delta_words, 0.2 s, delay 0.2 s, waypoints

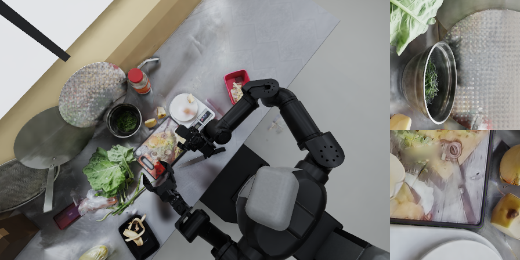R -61 1131 113, -40 87 29, 60 0 80, 74. L -219 1047 -43, -63 26 73, 75 0 66, 92. Camera 1191, 0 99 13, 100 0 0

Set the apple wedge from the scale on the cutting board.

R right 19 up 16 away 75 cw 9 open 1
